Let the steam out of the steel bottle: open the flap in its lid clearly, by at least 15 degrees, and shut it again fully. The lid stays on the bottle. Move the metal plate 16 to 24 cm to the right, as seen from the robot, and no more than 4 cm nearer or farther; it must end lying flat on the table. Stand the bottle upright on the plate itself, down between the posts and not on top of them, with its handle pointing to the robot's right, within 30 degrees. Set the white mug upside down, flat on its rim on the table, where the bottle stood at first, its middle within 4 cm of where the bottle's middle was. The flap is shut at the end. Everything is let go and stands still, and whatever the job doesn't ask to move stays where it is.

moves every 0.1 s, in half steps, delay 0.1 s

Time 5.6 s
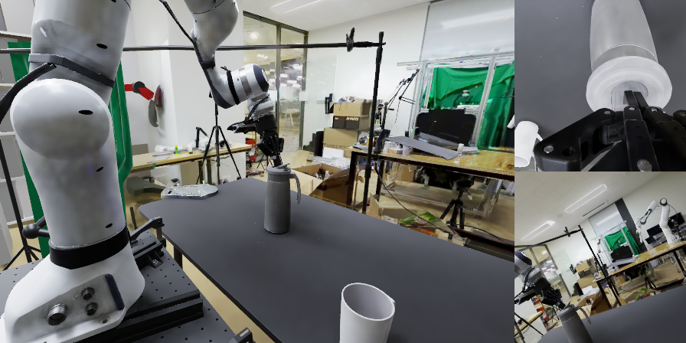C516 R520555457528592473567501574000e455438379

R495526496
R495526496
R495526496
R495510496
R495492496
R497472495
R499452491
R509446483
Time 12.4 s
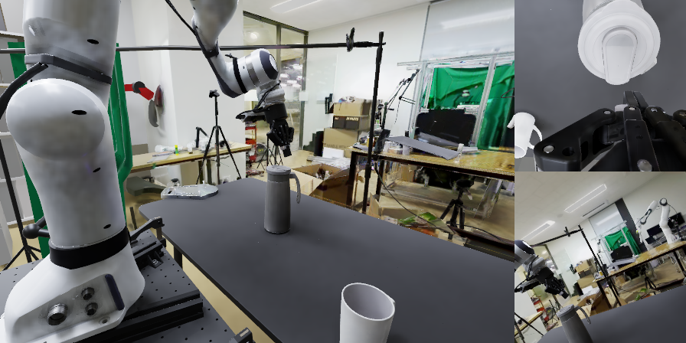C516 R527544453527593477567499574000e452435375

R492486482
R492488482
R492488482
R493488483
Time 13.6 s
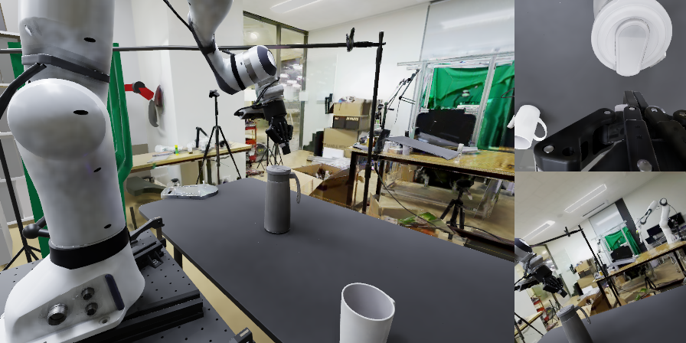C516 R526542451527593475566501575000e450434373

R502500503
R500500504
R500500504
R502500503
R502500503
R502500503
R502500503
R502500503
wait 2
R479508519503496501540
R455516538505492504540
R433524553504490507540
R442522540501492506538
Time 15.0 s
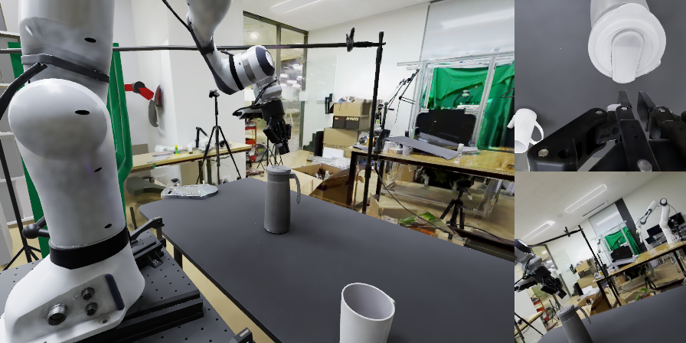C516 R523543454527593477565500576016e449434374

R442526543501492506530
R439530547504492507522
R432536554504490507513
R446532543504492507505
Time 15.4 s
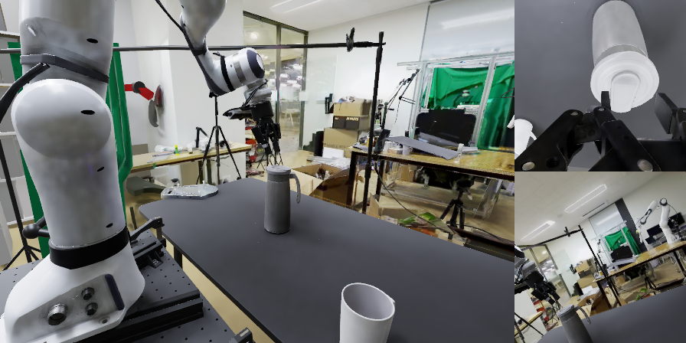C516 R514545461526594480560501580047e448434375

R443532545502492508500
R440532549502492508500
R431534556504492507500
R446530546503494505500
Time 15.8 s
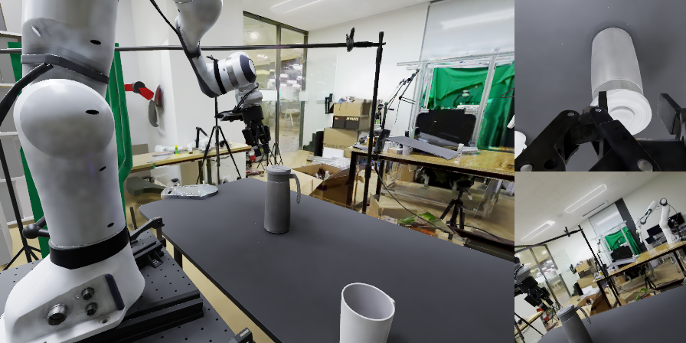C516 R504548468524596483555501584049e448435378

R443530549504494507500
R441530553502494508500
R434532562503492510500
R448528553502494508500
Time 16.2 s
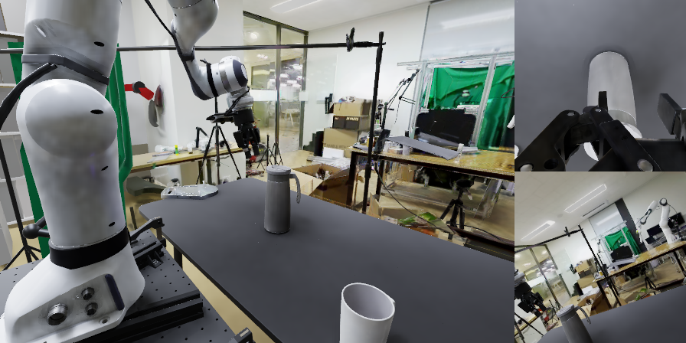C516 R495551474522597486550501586049e448436380

R445530557504494507500
R442530559504494507500
R433532564505492509500
R446528554502496508500
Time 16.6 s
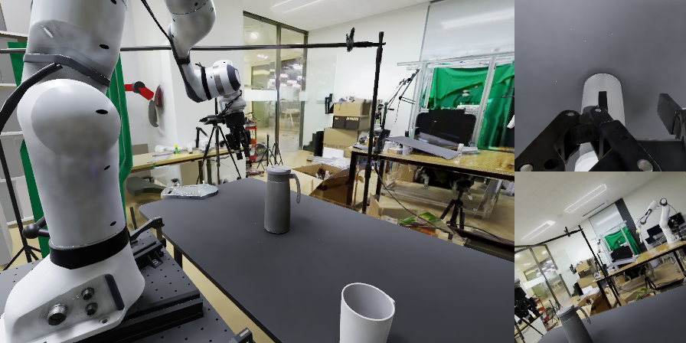C516 R487554480520597488546501589049e448438383

R444530555502496508500
R442530559503494510500
R433534567503492510500
R446528554502496508500
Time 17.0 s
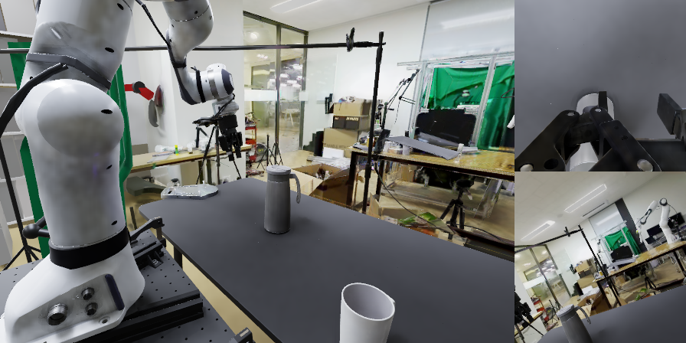C516 R477557488517598491541501591049e448440388

R443532556502496508500
R440534560503494510500
R433540567503492510500
R446534554502494508500
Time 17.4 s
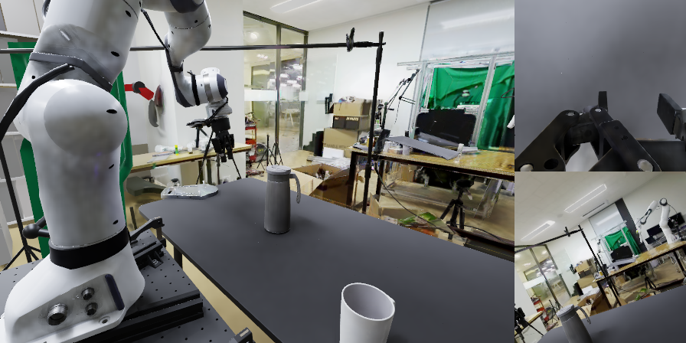C516 R468560495515599494536501593049e449443392

R445538557502494508500
R445540560502494508500
R436544565503492510500
R451538554502494508500
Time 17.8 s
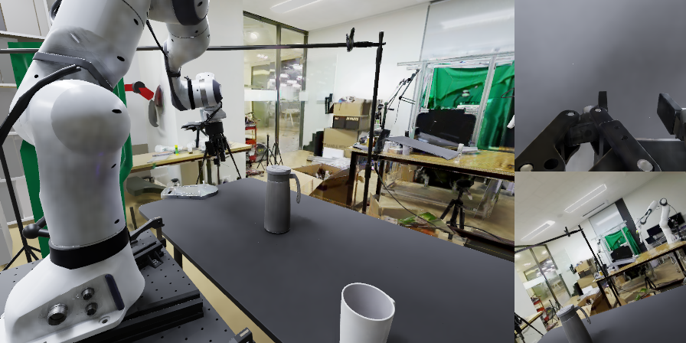C516 R460565502511599495532501595049e449447397

R449542555502494508500
R448544558502492508500
R439550566502490508500
R452542553501492506500
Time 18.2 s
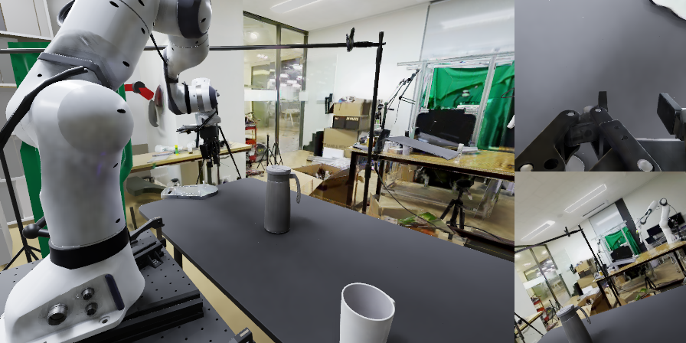C516 R451569508508600497528501596049e449452402

R450546557501490506500
R452548560501490506500
R448550565501488506500
R458544555501490506500
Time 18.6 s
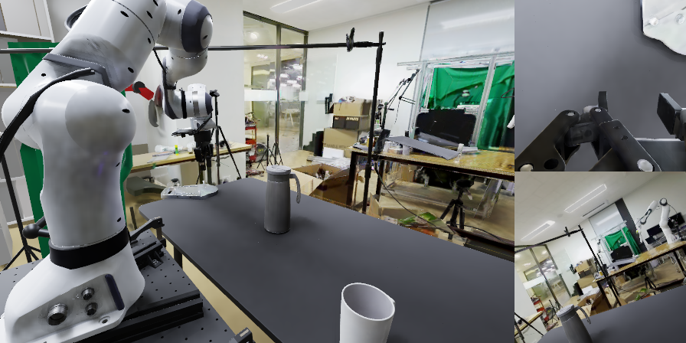C516 R443574514504600498524501597049e448457407

R463542552500490504500
R471538545502490503500
R476534542501492502500
R480530537501492502500
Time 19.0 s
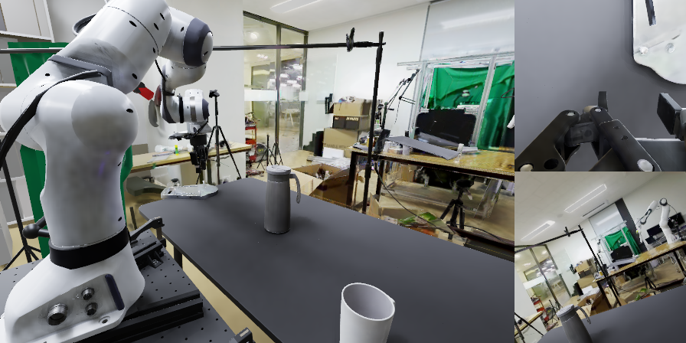C516 R437578519501600499520501598049e447462412

R482528533501494502500
R487524529
R492522526
R492522523500496500500
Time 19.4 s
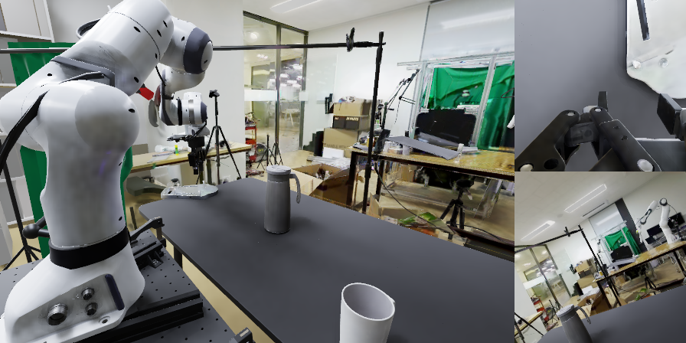C516 R433581523500600500518501598049e446466415

R492522523
R493522520500494500500
R497520518
R501516513
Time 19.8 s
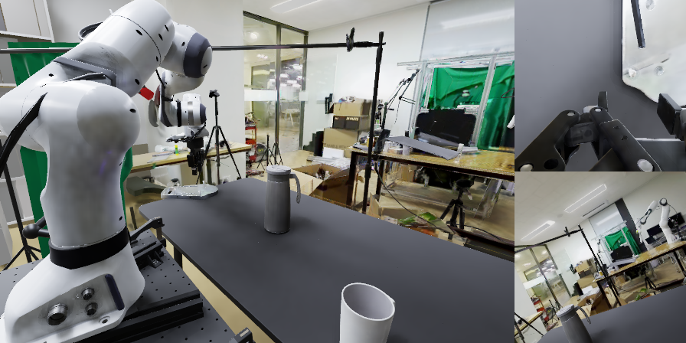C516 R431582525499600500516500599049e446468416

R504514511
R506512510
R505512509
R505512509
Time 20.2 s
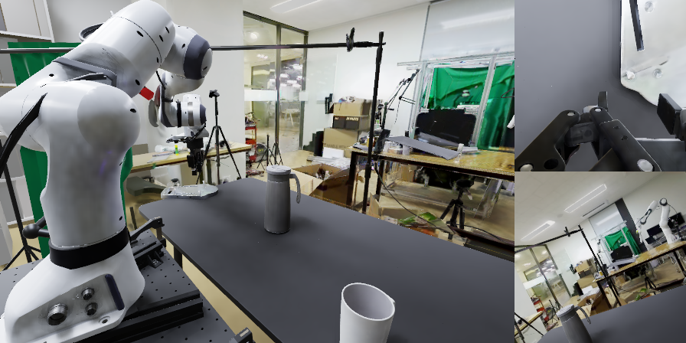C516 R431583525499600500516500599049e446469417

R503512505
R502508503
hold
hold
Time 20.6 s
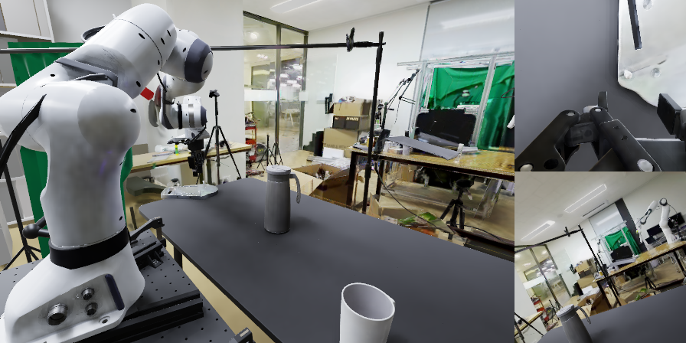C516 R431585527499600500515500599049e446470417

R499496498
R498496497
R500498496
R500498496
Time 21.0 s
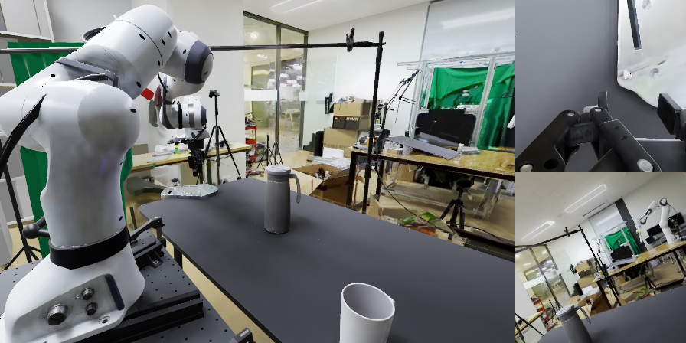C516 R431584527499600500515500599049e446471418

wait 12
R503528501500502500492
R504554507500502500492
R505580513500502500495
R504600523
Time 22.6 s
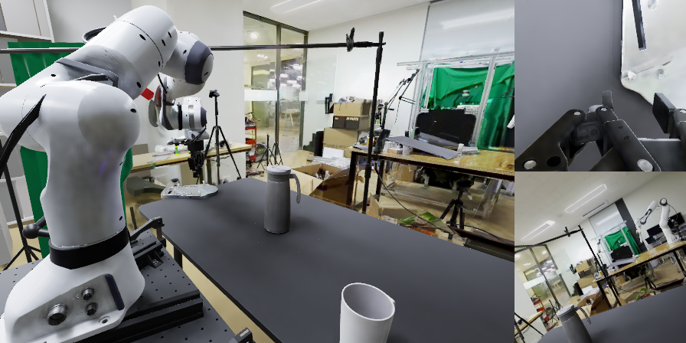C516 R431588525499600498515502599041e446473419

R501606530
R499602533
R499588533
R499572533
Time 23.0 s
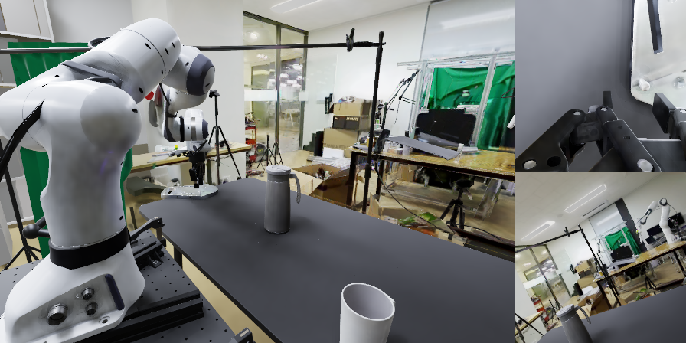C516 R432600524499600497515503599041e446479421

R500556532506500499500
R500546532505500497500
R500500500500500500500
hold
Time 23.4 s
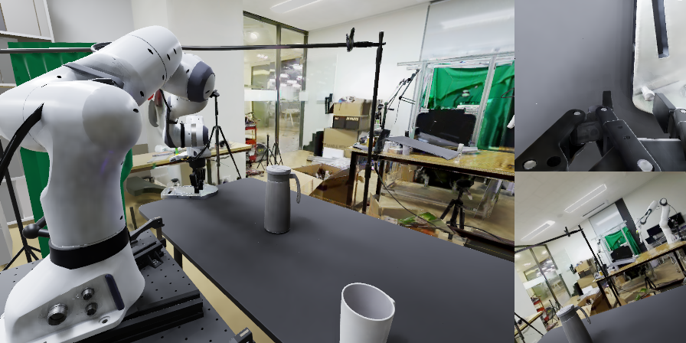C516 R432605525499600497515503599041e446482423

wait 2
R499496503502500499500
R501494509503500498500
R499492510
R499494514
R498494520
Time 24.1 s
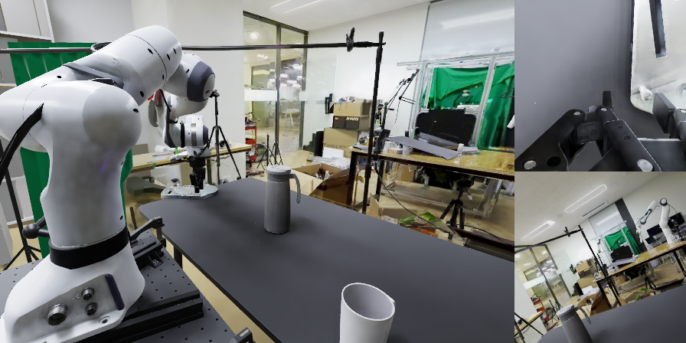C516 R432604525499600497515503599041e446482423

R497496518
R497500523
R497502523
R499510522
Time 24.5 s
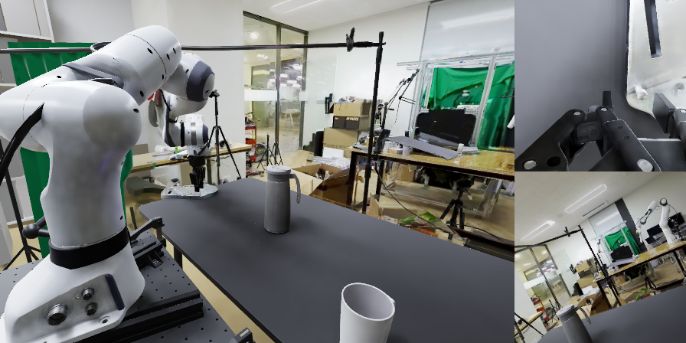C516 R431603526499600498515502599041e446482423

R498518517
R500520516
R500526516
R498530517
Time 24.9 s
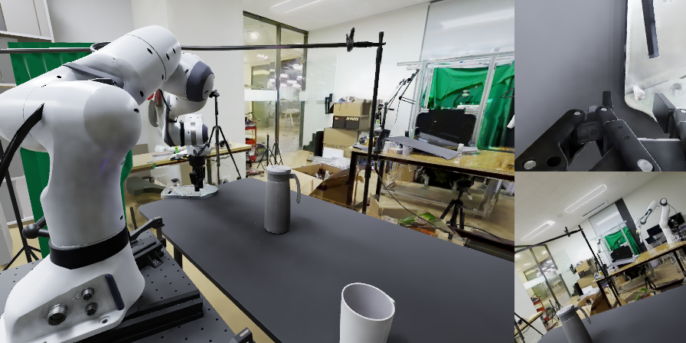C516 R431603527499600498515502599041e445482423

R498532517
R499534519
R498534520
R499532522
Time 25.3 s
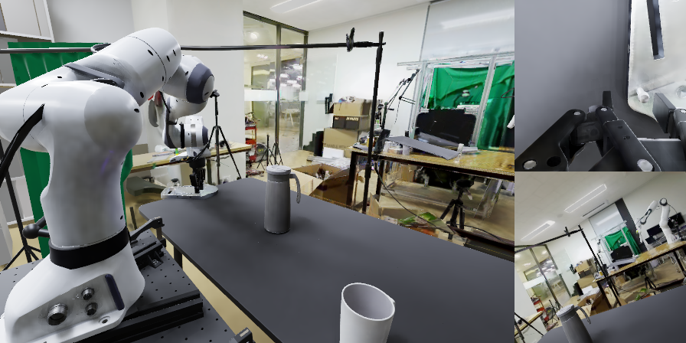C516 R432606526499600497515503599041e445484423

R499528522
R497526523
R498522524
R498520524
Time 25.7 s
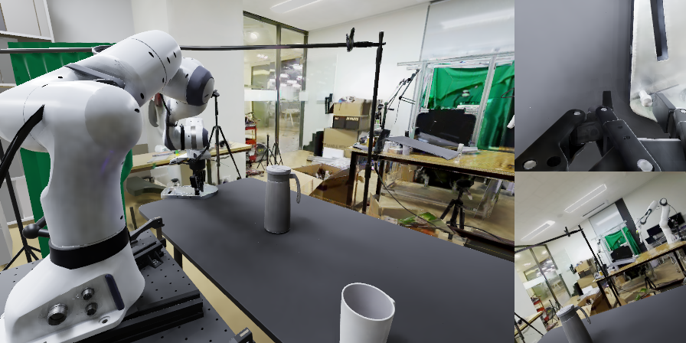C516 R431607526499600497515503599041e445485424

R500518523
R499516522
R499516522
R498516520
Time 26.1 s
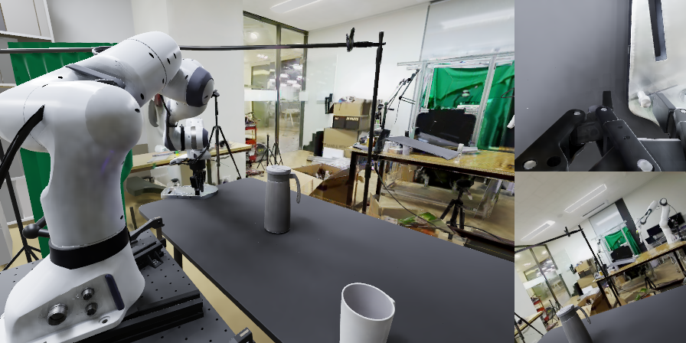C516 R432608527500600497515503599041e444486424

R497512515
R499508510
R500502504
hold
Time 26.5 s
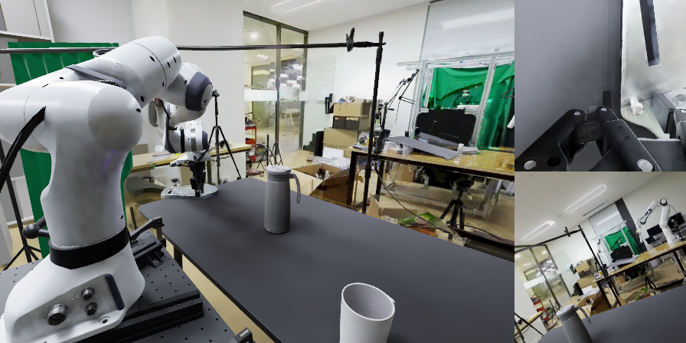C516 R431610529500600498515502599041e444488425

R499496498
R498496497
R498496497
R500496496
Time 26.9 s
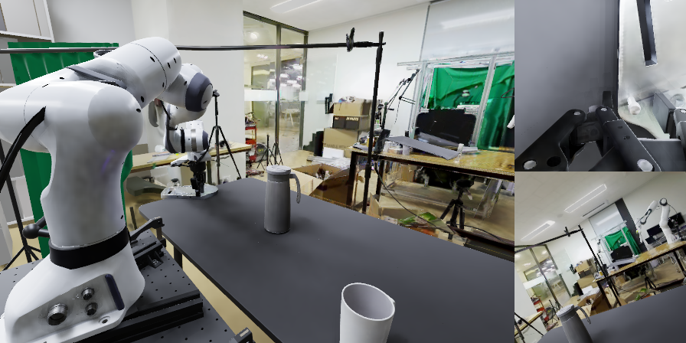C516 R431610529500600499515501599041e444489425

R500496496
R500496496
R500496496
R500496496
R500496496
R500496496
R500496496
R500496496
R500498496
R500498496
R500500496
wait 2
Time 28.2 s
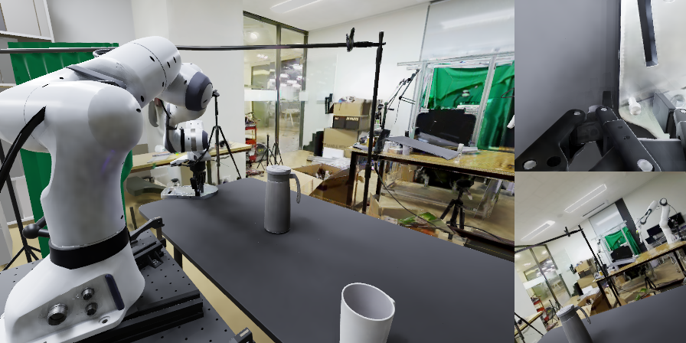C516 R431610529499600498515502599041e444488425

hold
hold
hold
R503500501503502501460
R503500501503502501460
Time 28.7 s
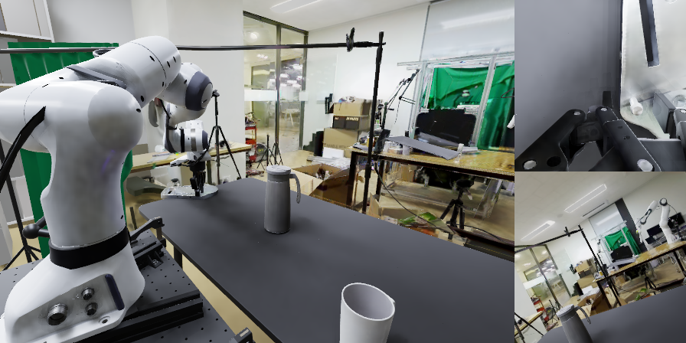C516 R431610529499600499515502599037e444488425

R502500499502502499462
R500500500500502500471
R498498501500502500480
R500500500500502500487
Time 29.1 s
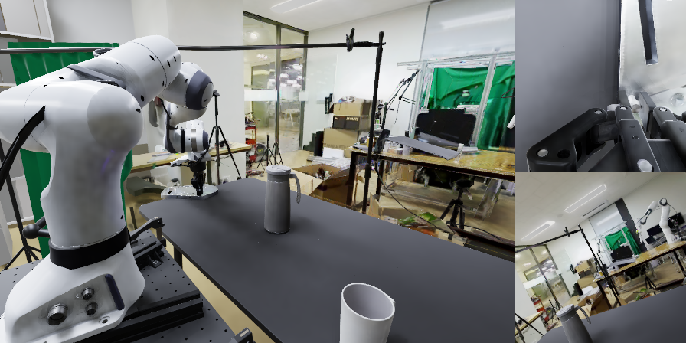C516 R431610529499600499515501599013e444487425

R500500500500500500487
R500500500500500500487
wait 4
R500490500
R500480500
R500472500
R500464500
R501464497
R506464494
R512468489
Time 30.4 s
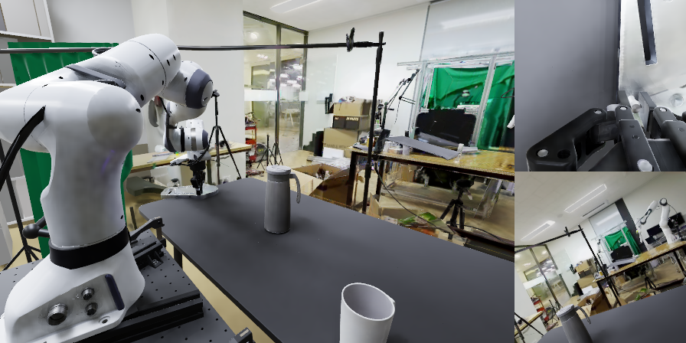C516 R431608528499600499515501599013e444486424

R518472483
R524474474
R529474470
R535474461
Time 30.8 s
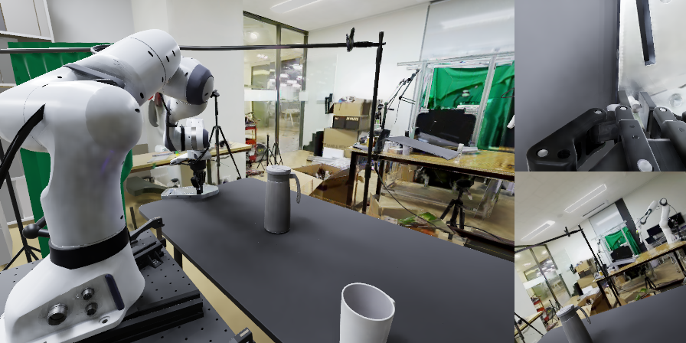C516 R432608526499600499516501599013e445484423

R542472453
R547472445
R549470441
R552466438
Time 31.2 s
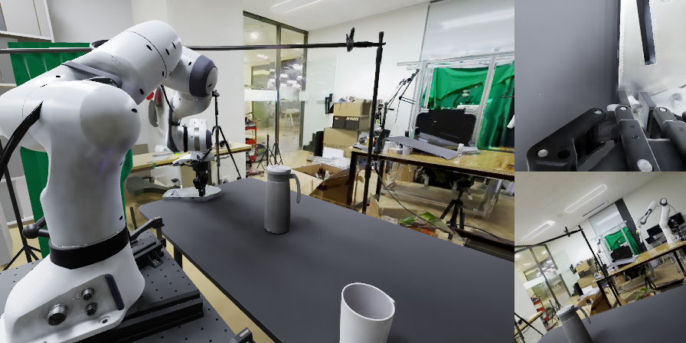C516 R438608519498600499517501598013e449478420

R553464437
R553460437502494496490
R554458438502494496490
R553458439502494496490
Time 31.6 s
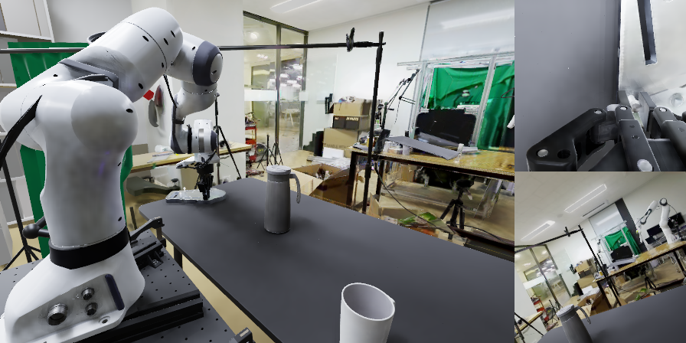C516 R445608509498600498519503598013e453472416

R550460443502492496490
R551460445502492496490
R549462446504492495490
R547462450505492497490
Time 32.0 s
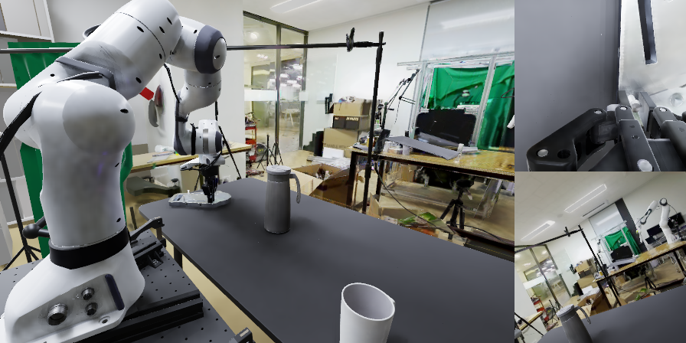C516 R452607498498600497519503598013e456466411

R545462453505492497490
R541464462505492497490
R536468470505492497490
R525468488505490497490
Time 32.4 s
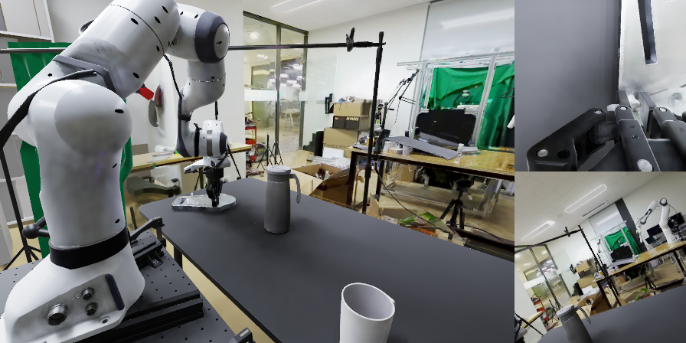C516 R458607489498600497520503598013e458462407

R519472496505490497490
R515478503505490497490
R512478509504492495490
R512482509504492495490
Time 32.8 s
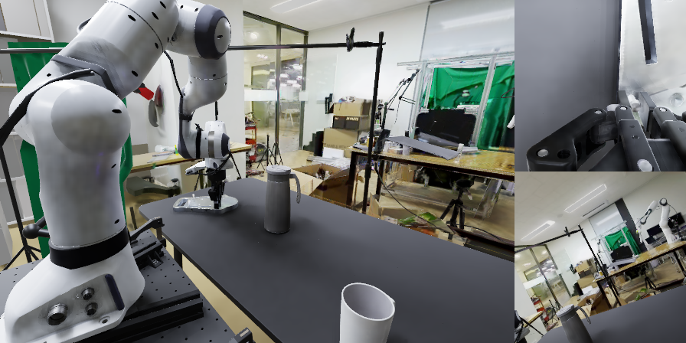C516 R460608487497600497519503598013e459461405

R513486511504492495490
R511484512504490495490
R511486515504490495490
R510490517504490495490
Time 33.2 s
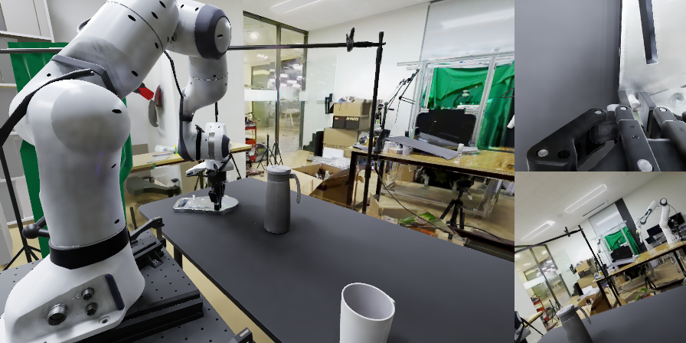C516 R460609485497600498520503598013e459461405

R509492520504490495490
R508494521504490495490
R506496522502490496490
R506498522502490496490
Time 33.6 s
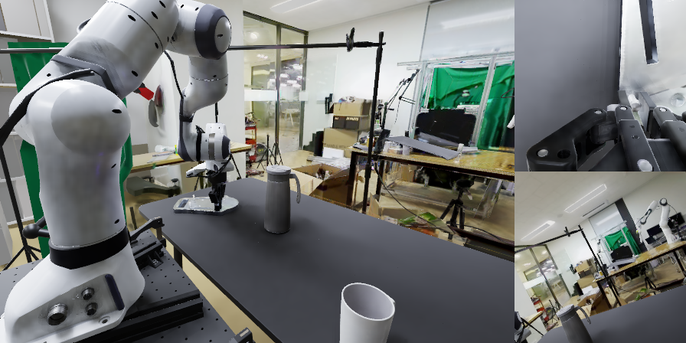C516 R461609485497600498520503598013e459461405

R507498524502490496490
R507498524502490496490
R507498524502490496490
R507498524502490496490
R507498524502490496490
R506498522502490496490
R505498520502492496490
R502498520
R499498514
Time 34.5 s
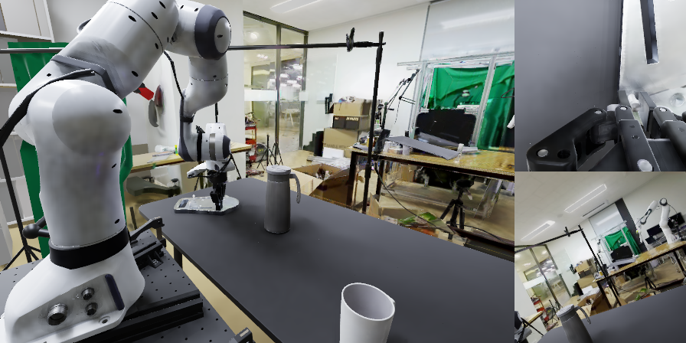C516 R462609486499600499515501599013e459461406

R497498511
R497498506
R496498505
R497498502
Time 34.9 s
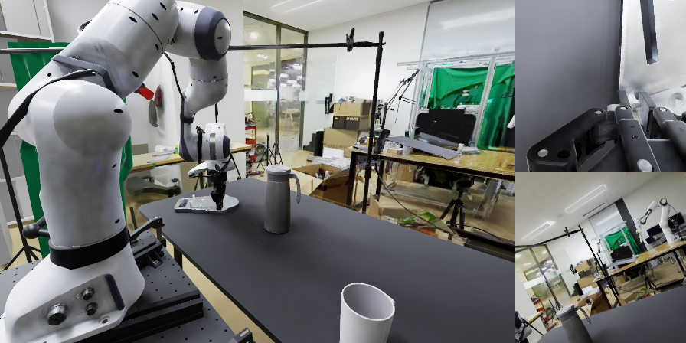C516 R462609488500600499514501599013e459462406

hold
hold
R498498497
R498498497500502500514
R499498498500502500513
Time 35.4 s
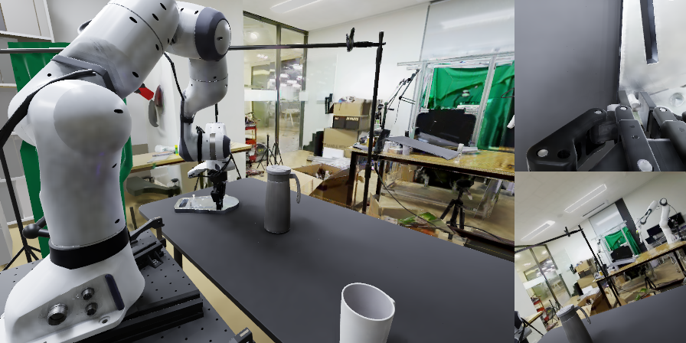C516 R462609488500600499514501599013e459461406

R499448498500502500540
R500404488498502501534
R512366477498502504526
R527346463497498506518
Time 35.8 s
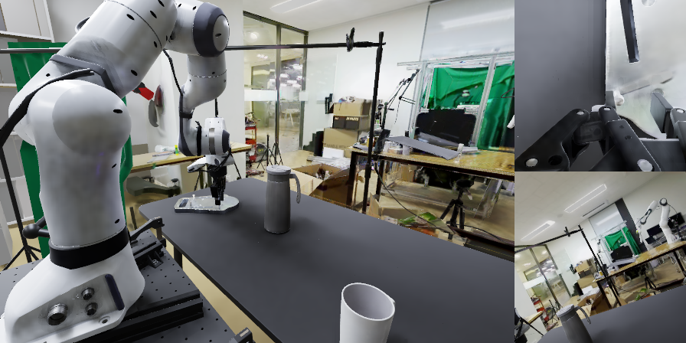C516 R461599492499600501516499599045e458457402

R548346444497494511510
R564358431496490514500
R572370426497488515500
R573376427497486518500
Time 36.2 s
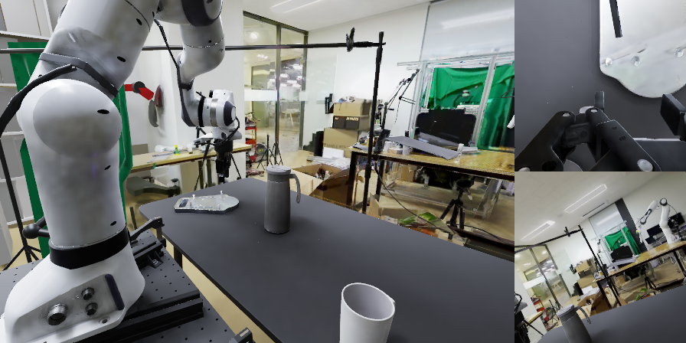C516 R469577491495600502515499599055e456446392

R569380432498486517500
R568378437499486519500
R575384442499486519500
R585388444500486521500
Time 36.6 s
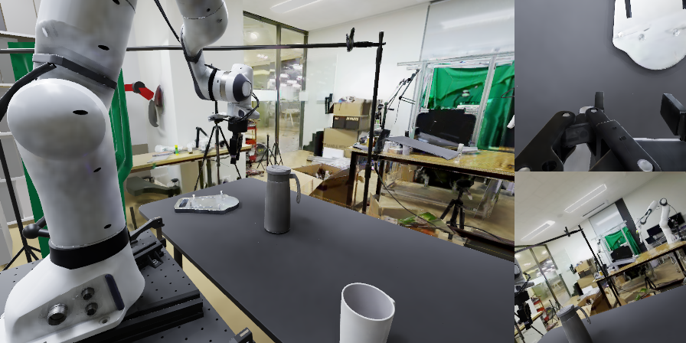C516 R480556483487599501510501600055e454439381

R588418449500488521500
R587446454502488520500
R584470458502490520500
R563488468500492516500
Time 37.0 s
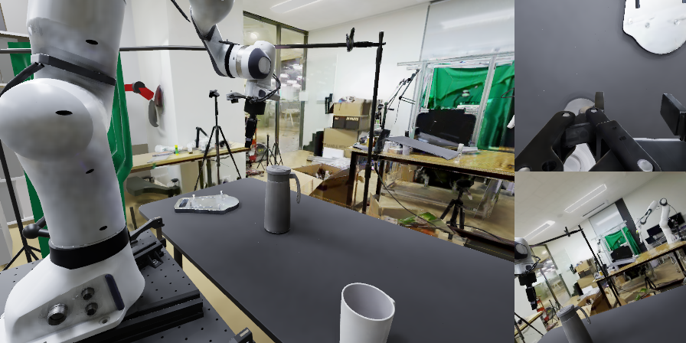C516 R496540476480598500504501600055e455436375

R565502472500492516500
R570510473501492518500
R584516470501492518500
R575518475503494517500
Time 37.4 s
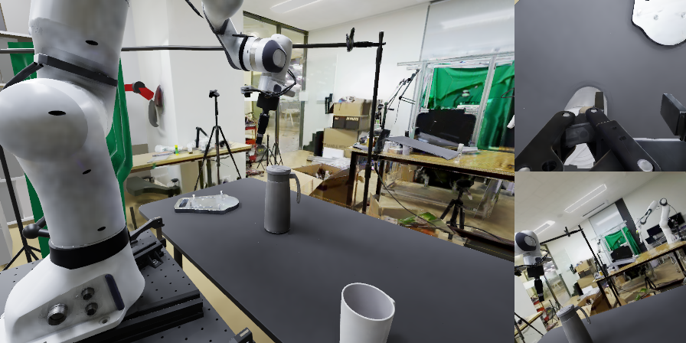C516 R504537472476597498502502600055e458437374

R580522474503492517500
R582524473503492517500
R589524469503492517500
R577524474502492515500
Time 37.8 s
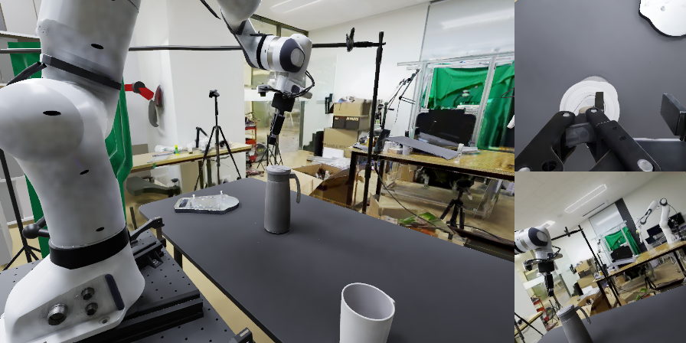C516 R516537467471596498499502600055e465441375

R579534473502492515500
R583544472500492516500
R589552469499490514500
R578550475500492512500
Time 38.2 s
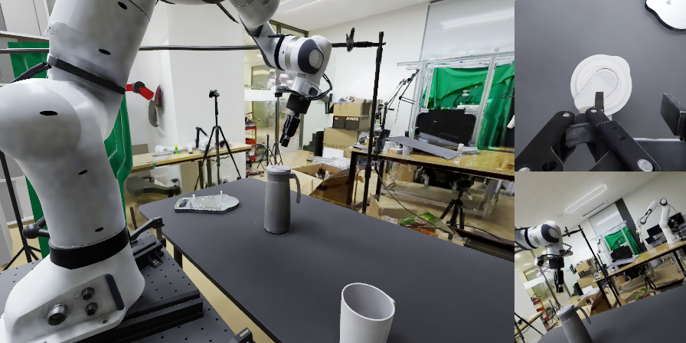C516 R525539463466594498497501600055e471446375

R569558479500492512500
R554558482502492511500
R548558484501492509500
R541554483501494509500
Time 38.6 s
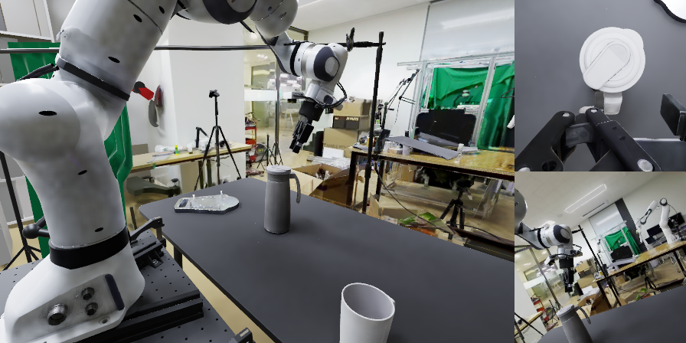C516 R533544461462592497495501600055e478452377

R537548483500494507500
R532544484500494507500
R530540485499494505500
R528538484500494504500
